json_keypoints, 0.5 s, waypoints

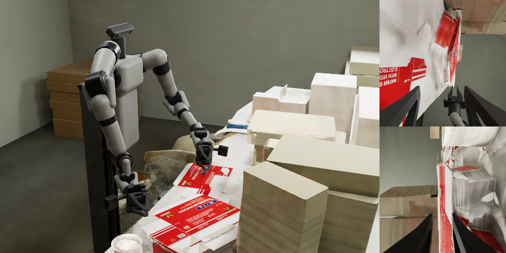R 355 -530 91, 74 -67 -9, -9 3 -100, 20. L 423 -82 78, 49 -85 -19, 13 -15 98, 49. Camera 926 -1647 841, -33 88 -34, 94 35 0
{"right": {"points": [265.9, -449.6, 100.9, 356.3, -530.4, 110.7, 352.7, -529.2, 70.4]}, "left": {"points": [364.3, 19.9, 101.6, 427.2, -87.4, 112.1, 418.0, -77.3, 44.6]}}

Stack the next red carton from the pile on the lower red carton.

{"right": {"points": [300.9, -326.9, 152.0, 377.8, -418.9, 130.3, 364.0, -411.4, 91.1]}, "left": {"points": [398.5, -79.2, 84.0, 451.4, -188.3, 114.4, 447.0, -187.6, 44.9]}}
